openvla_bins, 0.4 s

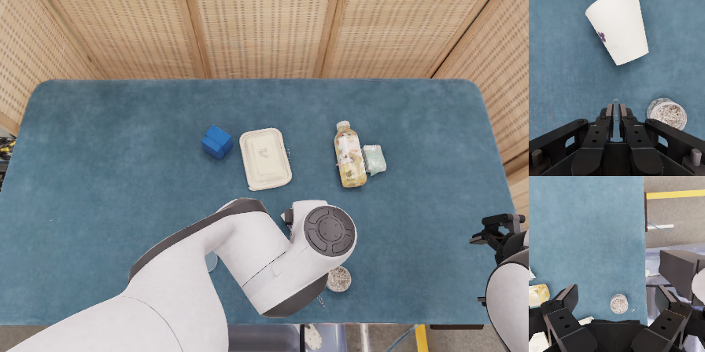R 352 153 533, 0 38 93, -9 92 -37, 85. L 87 188 731, 1 36 93, 100 -4 1, 6. Camera 853, 0 -36 -93

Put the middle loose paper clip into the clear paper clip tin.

128 128 128 128 128 128 255 166 146 128 129 129 131 0
